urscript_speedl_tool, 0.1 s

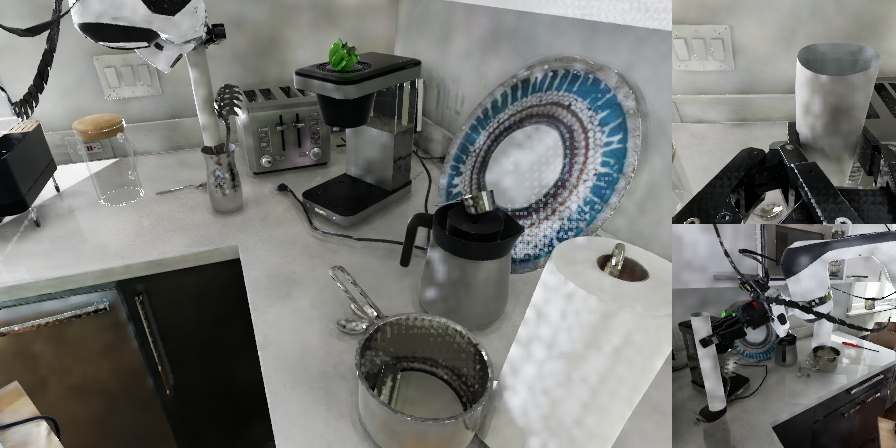R -298 143 949, -21 35 91, 97 -1 23, 43. Camera 539, -1 53 85, 100 2 0

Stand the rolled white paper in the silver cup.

speedl(in_tool([0.002, -0.001, -0.002, 0.00, 0.00, 0.00]), a=5)
rq_move(132)
